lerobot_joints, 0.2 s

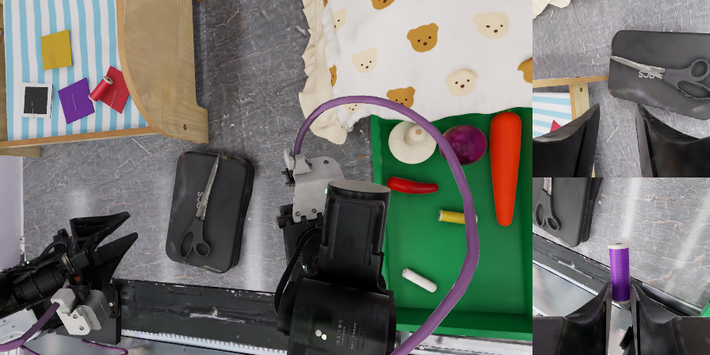R joints -7 71 64 -73 -30 -12, 198 -250 180, 20 47 -86, 18 -88 -44, 19. L joints -55 72 65 -33 5 44, 214 15 232, 35 -68 -64, -88 0 -48, 35. Camera 301 -349 675, -1 29 -96, 1 -96 -29
{"right_j1.pos": -7.2, "right_j2.pos": 71.3, "right_j3.pos": 64.3, "right_j4.pos": -73.3, "right_j5.pos": -29.5, "right_j6.pos": -11.7, "right_grip.pos": 22, "left_j1.pos": -55.1, "left_j2.pos": 71.9, "left_j3.pos": 64.7, "left_j4.pos": -33.3, "left_j5.pos": 5.5, "left_j6.pos": 44.3, "left_grip.pos": 41}

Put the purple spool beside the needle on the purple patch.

{"right_j1.pos": -0.4, "right_j2.pos": 76.0, "right_j3.pos": 69.0, "right_j4.pos": -73.9, "right_j5.pos": -37.1, "right_j6.pos": -10.4, "right_grip.pos": 6, "left_j1.pos": -52.7, "left_j2.pos": 71.6, "left_j3.pos": 63.4, "left_j4.pos": -30.3, "left_j5.pos": 13.6, "left_j6.pos": 55.0, "left_grip.pos": 42}
